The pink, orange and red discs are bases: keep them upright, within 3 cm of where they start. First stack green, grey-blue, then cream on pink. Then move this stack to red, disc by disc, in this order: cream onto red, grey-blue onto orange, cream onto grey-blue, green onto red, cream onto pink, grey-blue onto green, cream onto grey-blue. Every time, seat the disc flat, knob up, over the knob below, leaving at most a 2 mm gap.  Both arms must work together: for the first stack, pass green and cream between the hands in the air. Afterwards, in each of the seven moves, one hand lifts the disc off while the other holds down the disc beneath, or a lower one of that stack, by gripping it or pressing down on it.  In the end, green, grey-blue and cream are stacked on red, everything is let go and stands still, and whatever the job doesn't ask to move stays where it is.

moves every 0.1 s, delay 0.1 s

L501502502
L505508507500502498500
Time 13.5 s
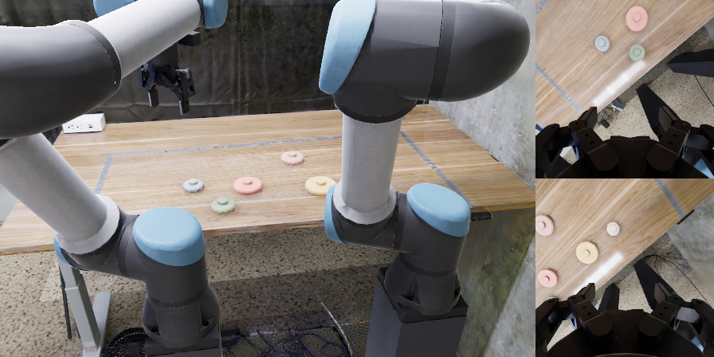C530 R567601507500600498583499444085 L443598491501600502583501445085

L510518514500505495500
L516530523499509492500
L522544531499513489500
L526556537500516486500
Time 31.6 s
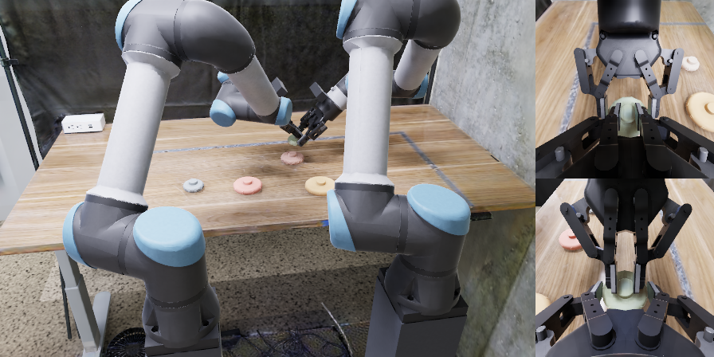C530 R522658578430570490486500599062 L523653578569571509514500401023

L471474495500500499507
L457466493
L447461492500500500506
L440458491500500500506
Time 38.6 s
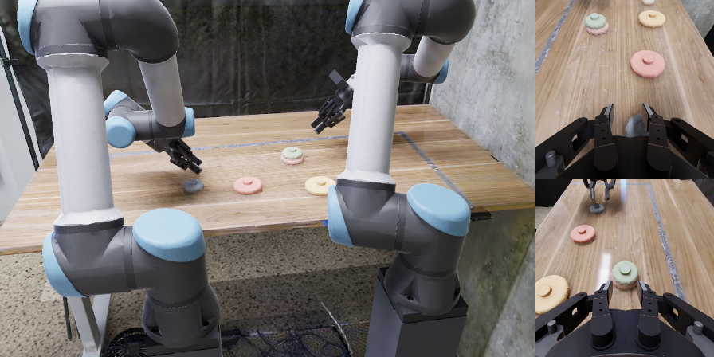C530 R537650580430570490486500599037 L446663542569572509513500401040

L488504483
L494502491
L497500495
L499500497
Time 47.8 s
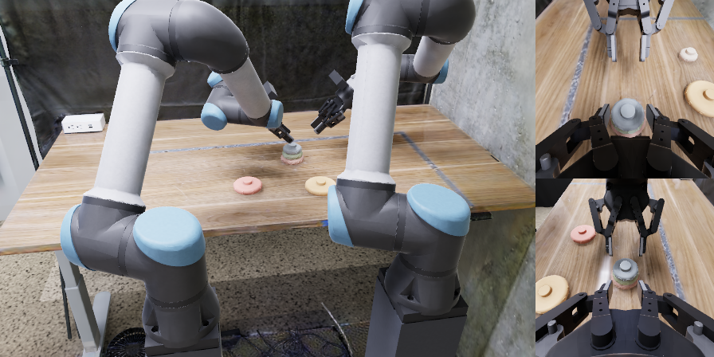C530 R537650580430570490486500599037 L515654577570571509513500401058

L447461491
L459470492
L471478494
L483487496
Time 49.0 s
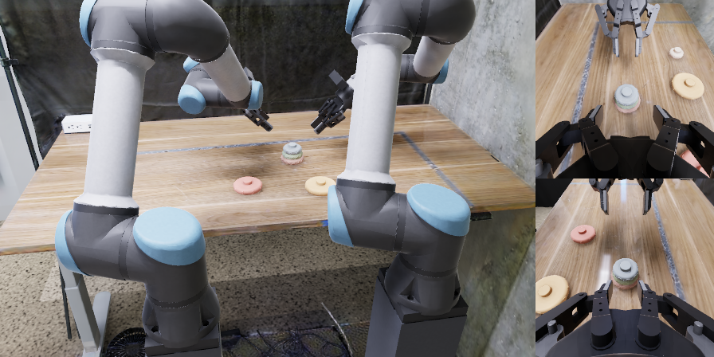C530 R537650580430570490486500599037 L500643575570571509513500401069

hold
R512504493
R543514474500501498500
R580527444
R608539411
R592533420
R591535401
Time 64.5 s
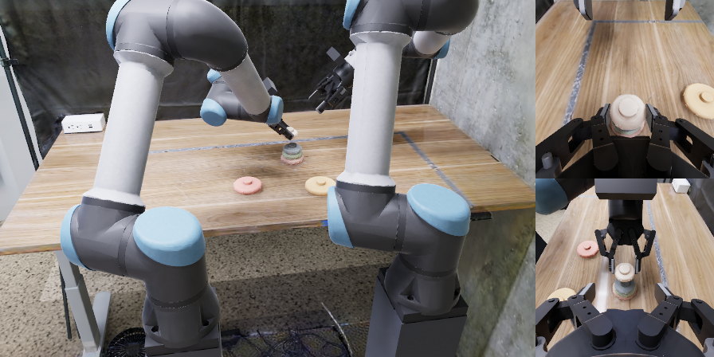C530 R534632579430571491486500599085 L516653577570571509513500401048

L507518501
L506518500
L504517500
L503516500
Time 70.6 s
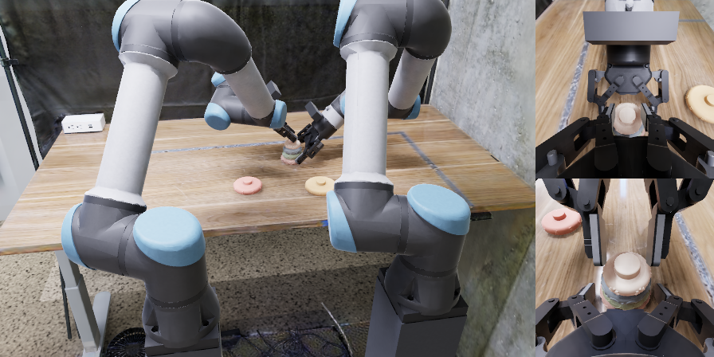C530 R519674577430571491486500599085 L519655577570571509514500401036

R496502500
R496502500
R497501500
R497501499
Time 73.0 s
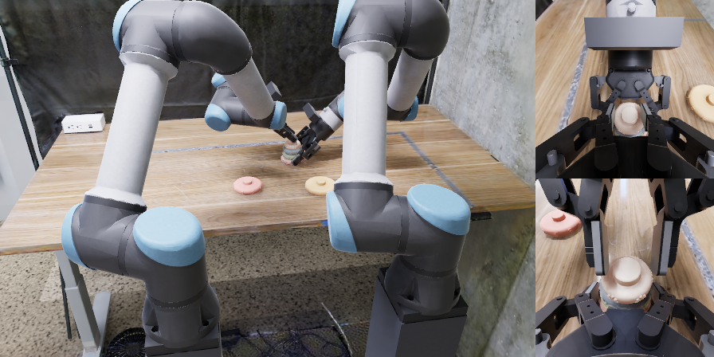C530 R517675576430571490486500599073 L519656578570571510514500401036

R502498500 L500503498
R502498501 L500496498499500500478
R501498501 L500489498499500500481
R500498501 L496483495499500500481
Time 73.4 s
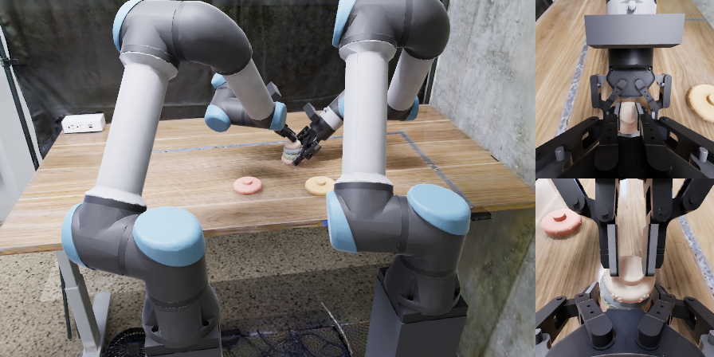C530 R517675576430571490486500599073 L519656578570571510513501401019

L491477493499500500481
L487473492
L484472490
L486477492
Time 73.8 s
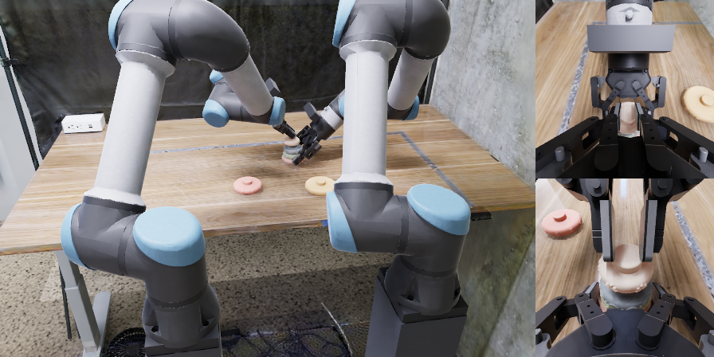C530 R518674576430571490486500599073 L518652576570571509513500401019

L490484494
L494489496
L497494497
L498496498
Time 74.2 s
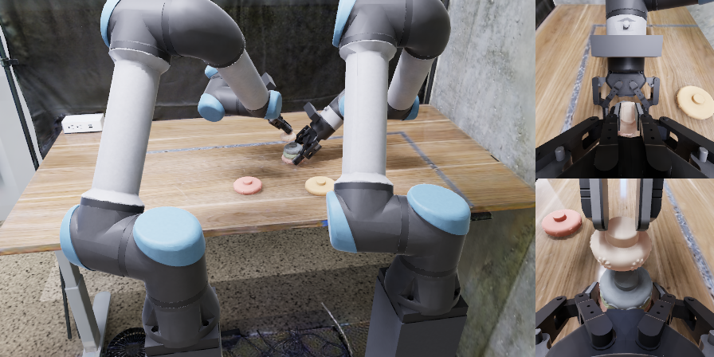C530 R517674576430571490486500599073 L515648575570571509513500401019

L499497498
L499497499
L499498499
hold
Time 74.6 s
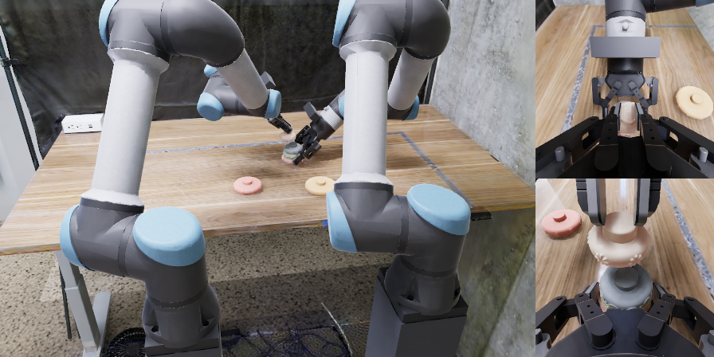C530 R517674576430571491486500599073 L515647575570571509513500401019

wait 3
L495503496
L481509484
L462516465
L442524443
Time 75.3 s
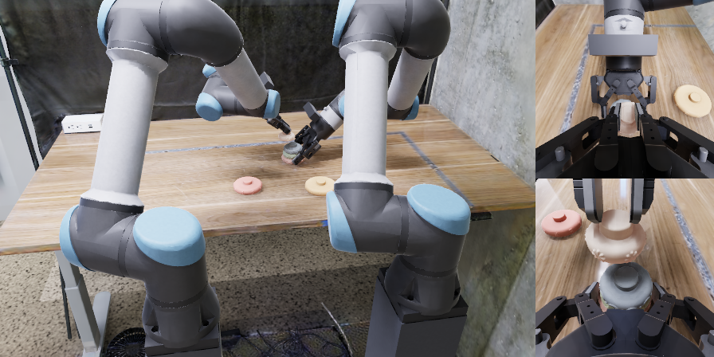C530 R517674576430571491486500599073 L513647573570571509513499401019

L428529422
L421532406
L438525423
L443523421
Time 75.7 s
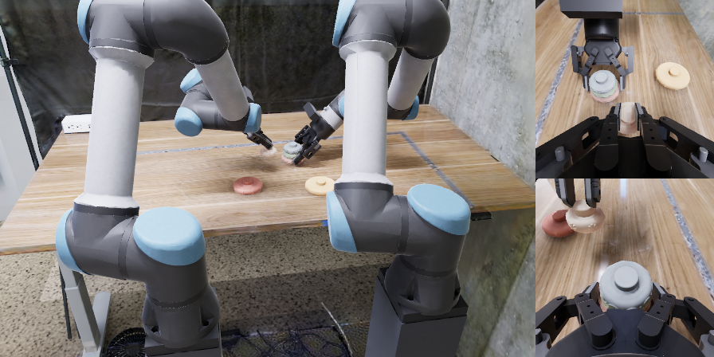C530 R517674576430571491486500599073 L497654557570571509513499401019

L452519427
L462515438
L473511456
L484506473
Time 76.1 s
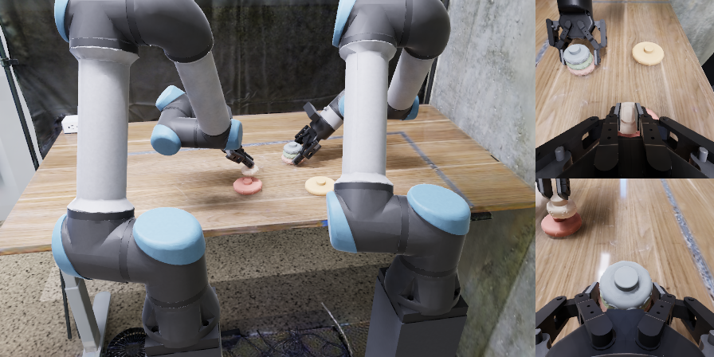C530 R517674576430571491486500599073 L485659540570571509513499401019

L492503486
L496501493
L498500497
hold
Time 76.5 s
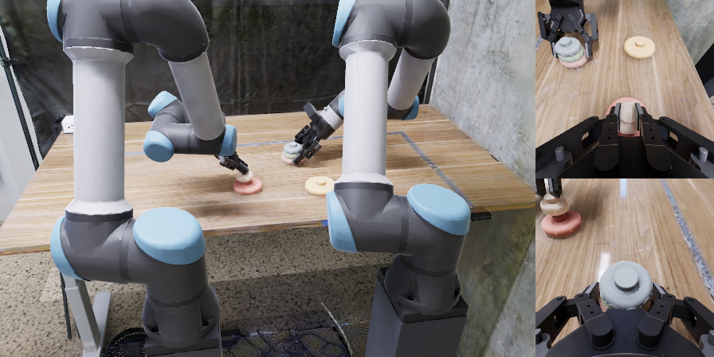C530 R517674576430571491486500599073 L482660535570571509513499401019

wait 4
L504501501
L507502502
L509504502
L510506502
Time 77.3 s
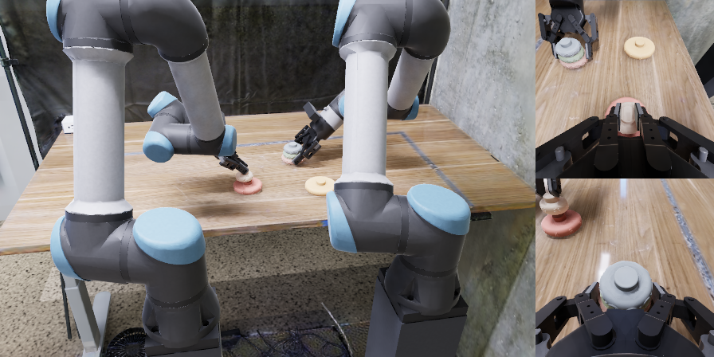C530 R517674576430571491486500599073 L482660535570571509514500401019

L508509501
L505510501
L503511500
L502511500
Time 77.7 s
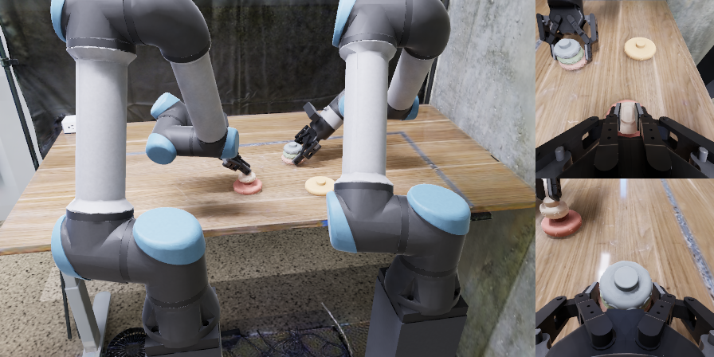C530 R517674576430571490486500599073 L484661535570570510514500401019

L502511499
L501511499
L501509499
L501507499
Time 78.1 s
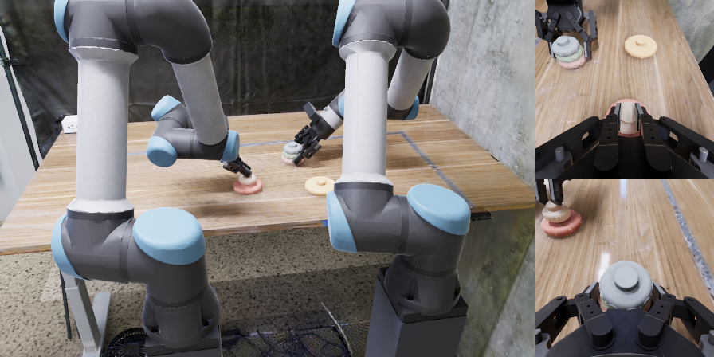C530 R517674576430571490486500599073 L484663535570570510514500401019

L501506499500500501517
L501504499500500501517
L500496499500500501517
L499488499499500500517
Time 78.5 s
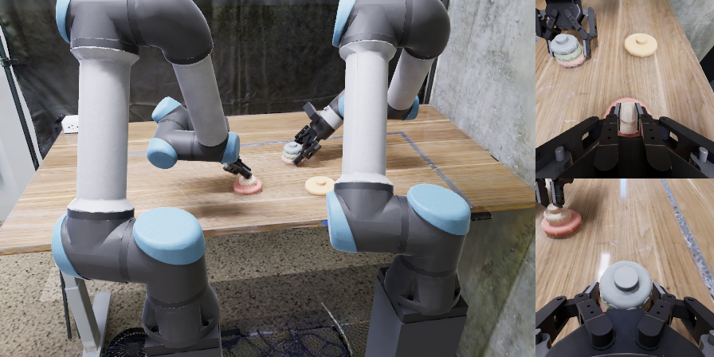C530 R517674576430571490486500599073 L484664535570571510514500401023

L495481499499500500510
L492476499
L492479500
L494483501
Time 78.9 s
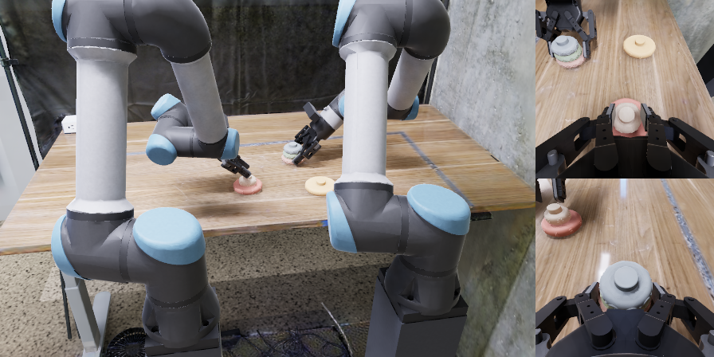C530 R517674576430571490486500599073 L483661535570571509514499401036

L496488501
L498492502
L498494502
L499494502
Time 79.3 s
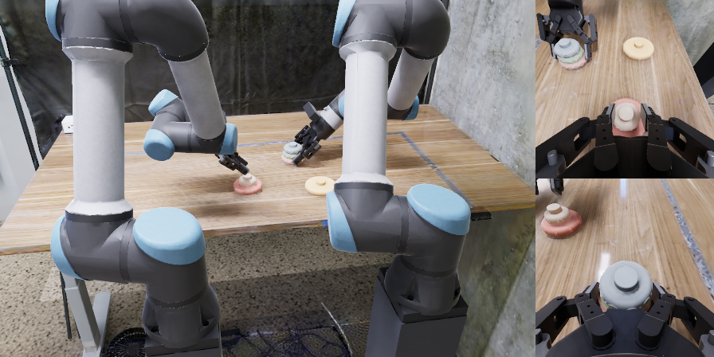C530 R517674576430571490486500599073 L482659534570571509514499401036

L499495502
L499496502
L500498501
hold
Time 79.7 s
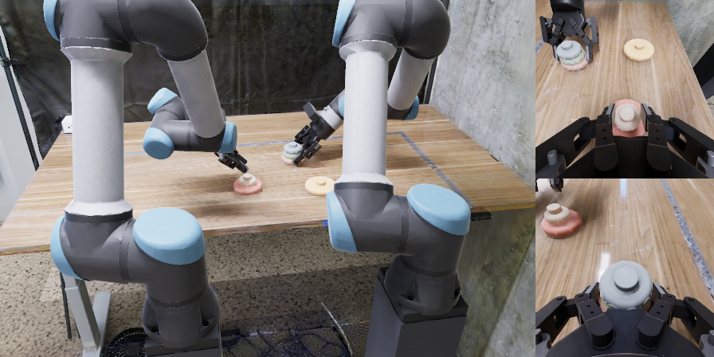C530 R517674576430571490486500599073 L482658535570571509514499401036

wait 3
L504501506
L514500524
L530499549
L549498574
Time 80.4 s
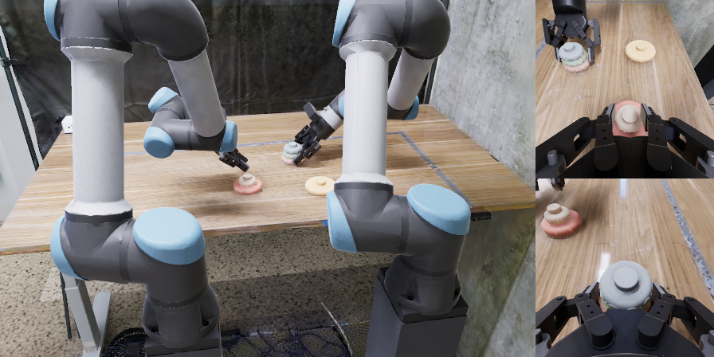C530 R517674576430571490486500599073 L483657537570571510514500401036

L567498593
L581498602
L567500580
L570501574
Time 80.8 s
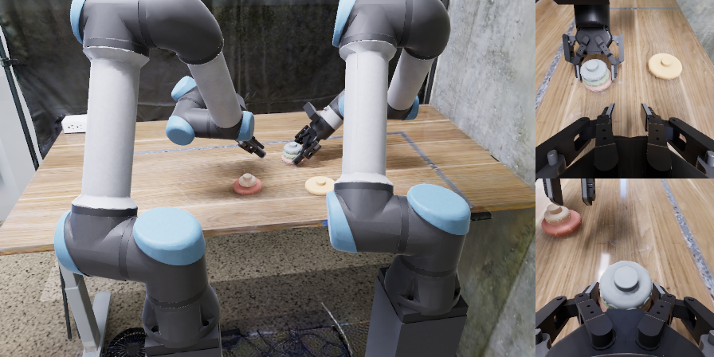C530 R517674576430571490486500599073 L497656557570571510514500401036

L565501563
L556502550
L541503535
L526503521
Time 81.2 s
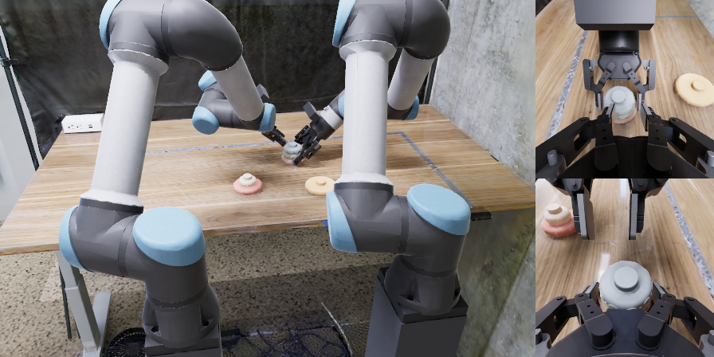C530 R517674576430571490486500599073 L512655573570571510514500401036

L514504510
L507504504
L504504501
L502504500
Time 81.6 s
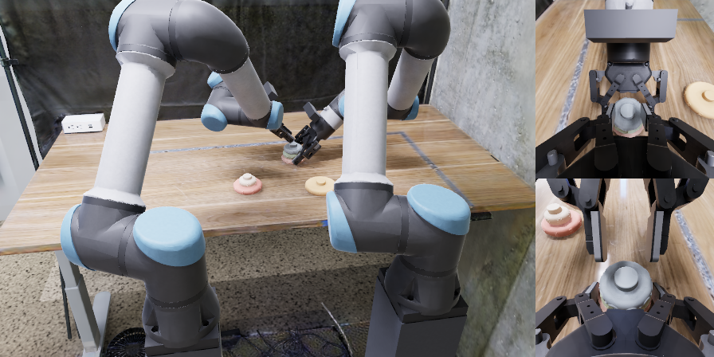C530 R517674576430571490486500599073 L517655576570571510514500401036

L501504500
L501503500
hold
hold
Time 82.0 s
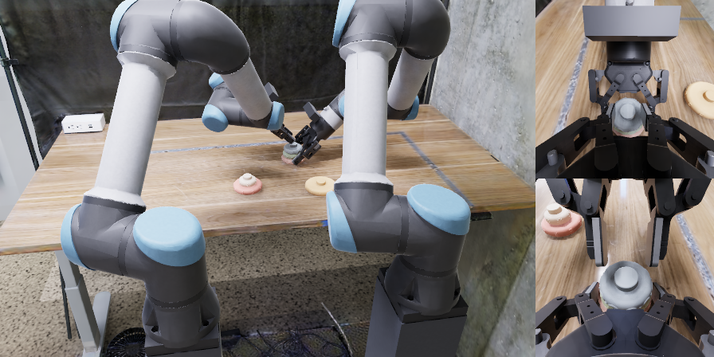C530 R517674576430571490486500599073 L517656577570571509514500401036

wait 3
L502501500
L504503500
L505505501
L506507501
L505508501
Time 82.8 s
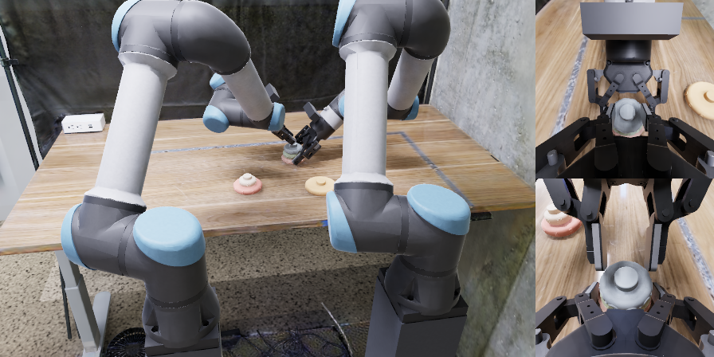C530 R517674576430571490486500599073 L518657577570571509514499401036

L504509501
L504509501
L503508501
L502506501
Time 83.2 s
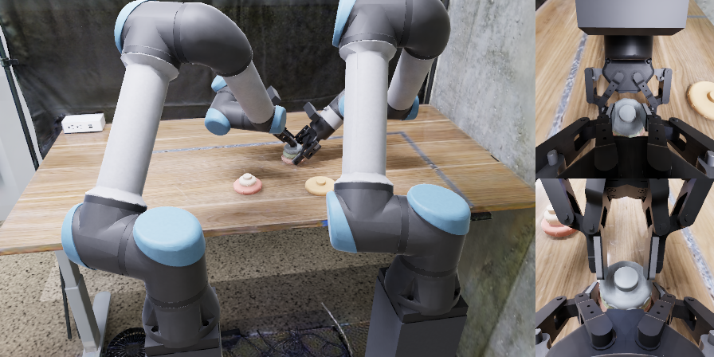C530 R517674576430571490486500599073 L519659577570571509514499401036

L501505501
L501503501501500500464
L501501500501500500464
L501500500501500500464
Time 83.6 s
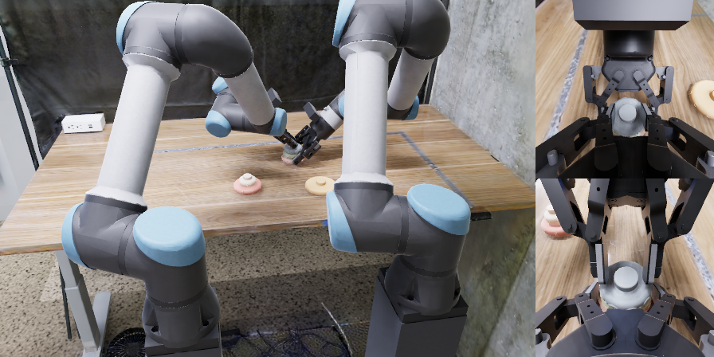C530 R517674576430571490486500599073 L519660577570571509514499401036

hold
L500493500500500500479
L500487499500500500480
L497474496500500500480
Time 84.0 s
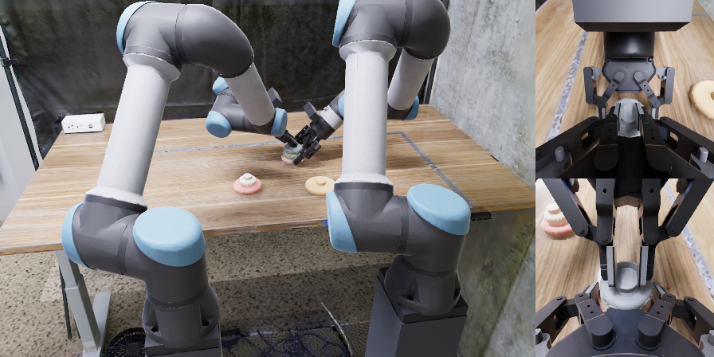C530 R517674576430571490486500599073 L520660577570571510514500401020

L495462493500500500480
L493453491
L492447489
L490445488
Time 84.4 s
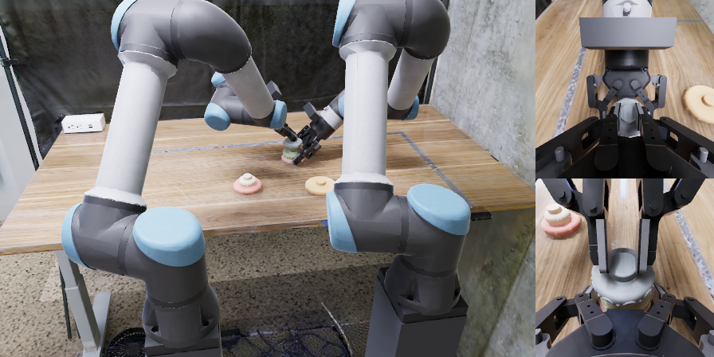C530 R517674576430571490486500599073 L519653576570571510514500401020

L489443487
L489443486
L489443486
L491456489
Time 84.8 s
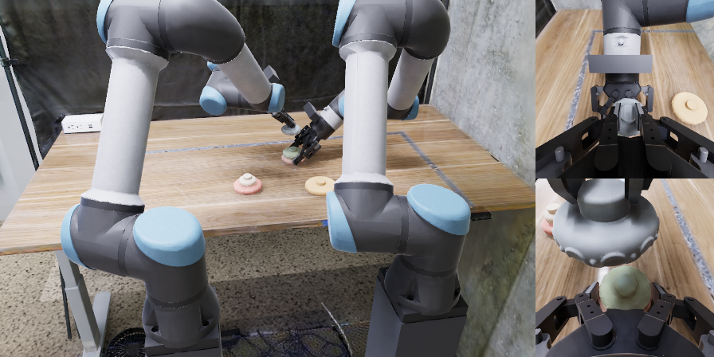C530 R517674576430571490486500599073 L517640573570571510514500401020

L493469492
L495481495
L496489497
L497494498
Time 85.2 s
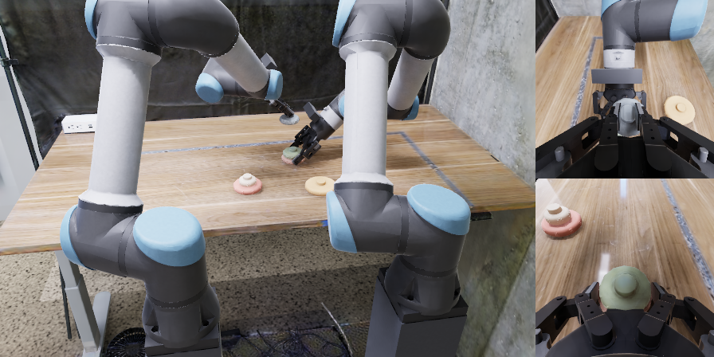C530 R517674576430571490486500599073 L516632571570571510514500401020

L498498499
hold
L500503500
L501503501
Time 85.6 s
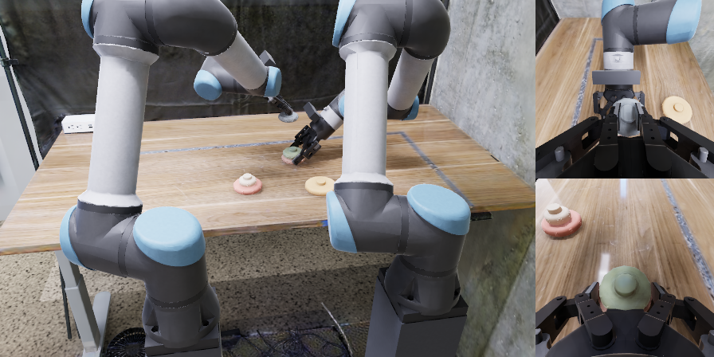C530 R517674576430571490486500599073 L515630571570571510514500401020

L501503501
L501503501
L501503501
L501502501
L501502500
hold
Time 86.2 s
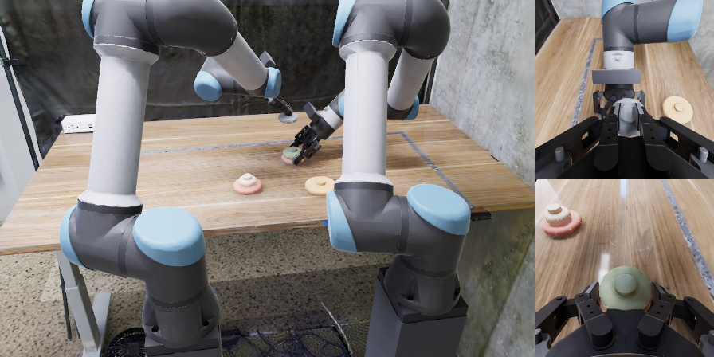C530 R517674576430571490486500599073 L515631571570571510514500401020

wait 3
L504504496
L513514483
L525529465
L535543444
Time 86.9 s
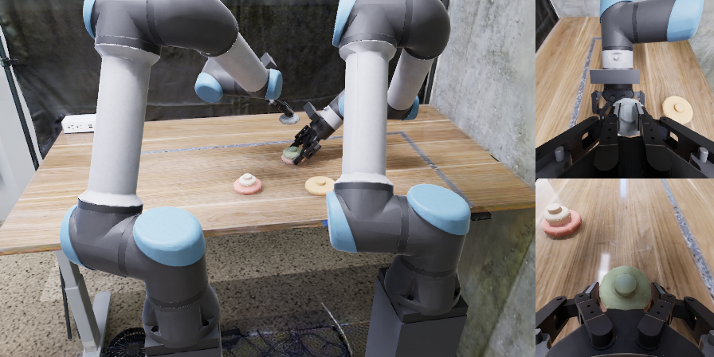C530 R517674576430571490486500599073 L516632569570571510514500401020

L542552424
L542555409
L537552403
L529543408
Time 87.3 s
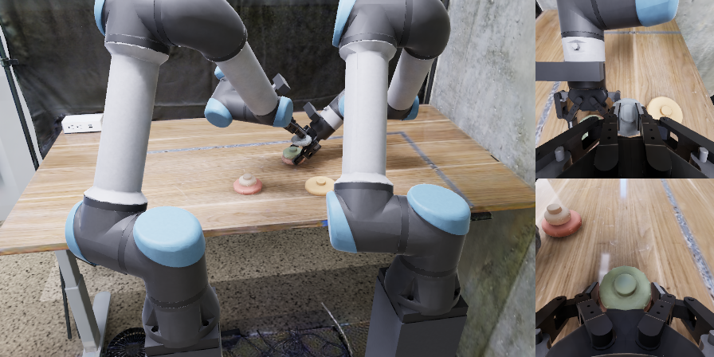C530 R517674576430571490486500599073 L525645553570571509514500401020

L520531426
L512518450
L506509470
L502503485
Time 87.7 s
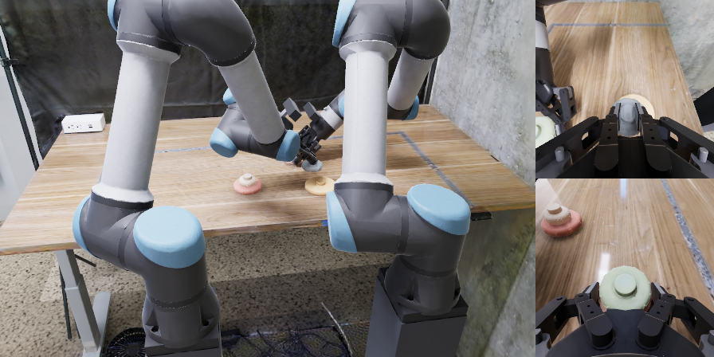C530 R517674576430571490486500599073 L531654535570571509514500401020

L501500493
L500498497
L500498499
L500498499
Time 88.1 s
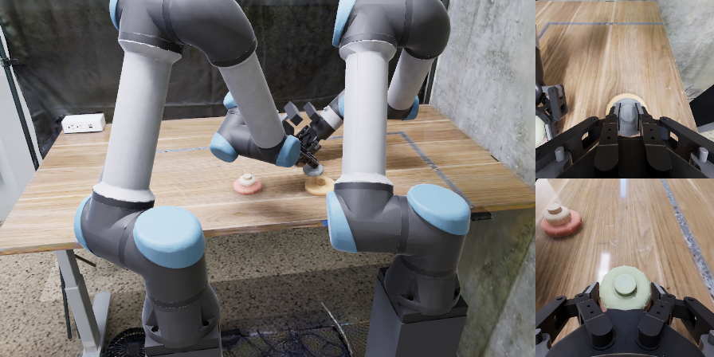C530 R517674576430571490486500599073 L531655532570571509514500401020

hold
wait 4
L505503501
L510506502
L511506502
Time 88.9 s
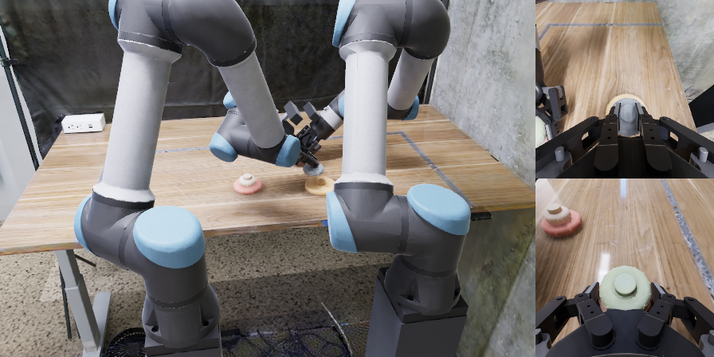C530 R517674576430571490486500599073 L532654532570571510514500401019

L513509503
L514511504
L514514504
L513515503
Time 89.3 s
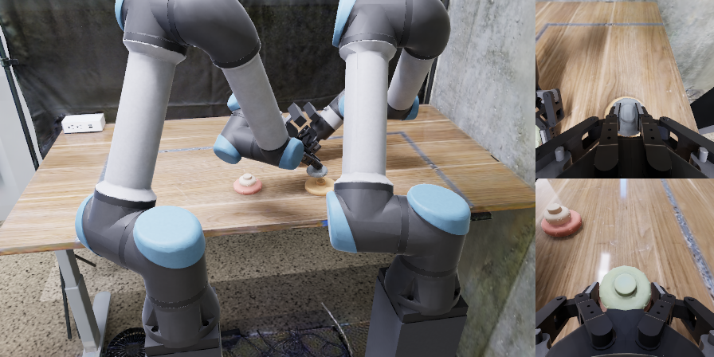C530 R517674576430571490486500599073 L534656532570571510514500401019

L511516503
L508516502
L506516502
L504515502
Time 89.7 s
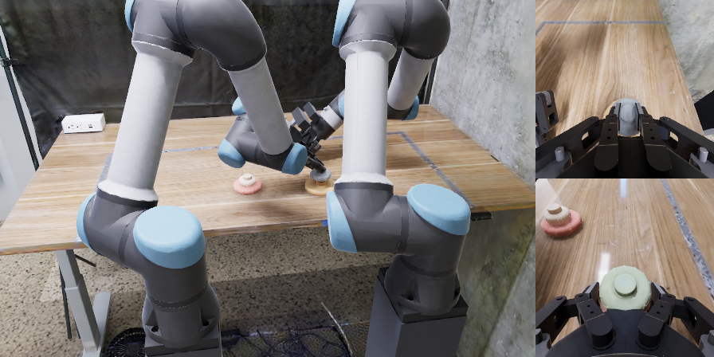C530 R517674576430571490486500599073 L537659532570571510514500401019

L503514502
L502514502
L501513501
L501512501
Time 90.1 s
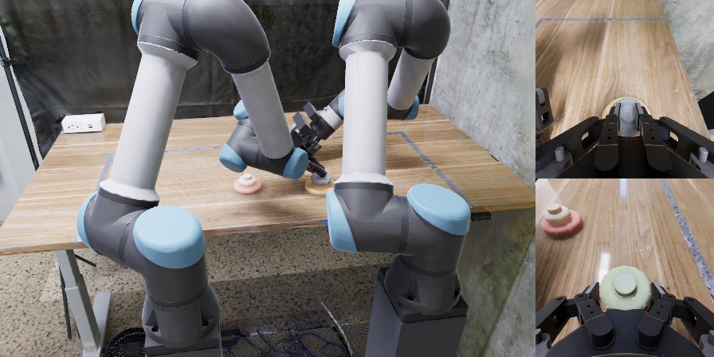C530 R517674576430571490486500599073 L537662532570571510514500401019

L501509501
L501507501
R500500500500500500512 L501504501500500500517
R500500500500500500512 L501503501500500500517
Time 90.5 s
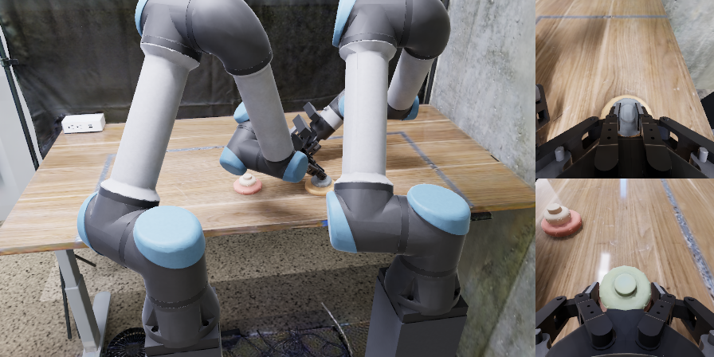C530 R517674576430571490486500599073 L537664533570571510514500401019

R501491500500500500512 L500497501500500500517
R502483500500500500512 L500492501500500500517
R503469501 L499484501500500500510
R505457502 L498477501
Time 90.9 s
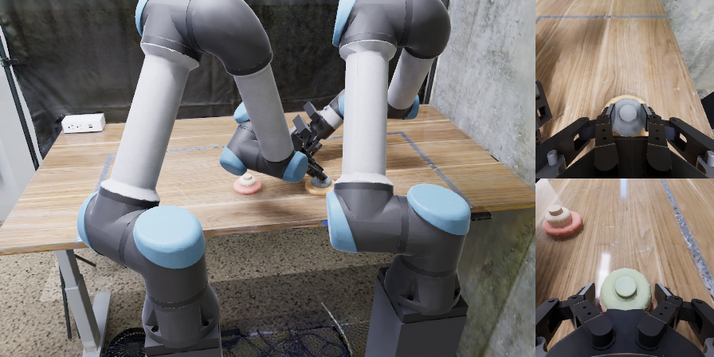C530 R517673576430571490486500599085 L537664533570571510514500401036

R507456502500500500460 L495476500500500500526
R508459502500500500460 L492477500500500500526
R507470502500500500460 L493483500500500500525
R505480502 L494489500500500500525
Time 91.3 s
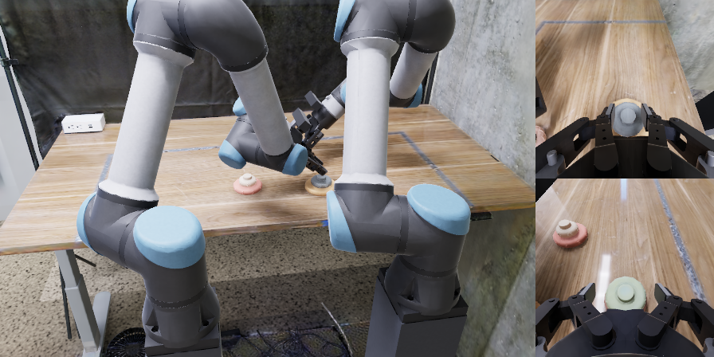C530 R518664576430571490486501599077 L537659533570571510514500401044

R504487502501500500467 L495494499500500500510
R503492502501500500481 L497497499
R502495502501500500492 L498499499
R502496501501500500492
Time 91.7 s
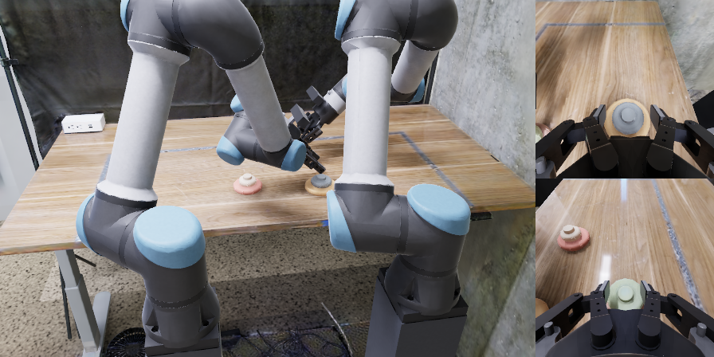C530 R519661576430570490486501599041 L536657533570571510514500401062

R501498501
hold
hold
hold
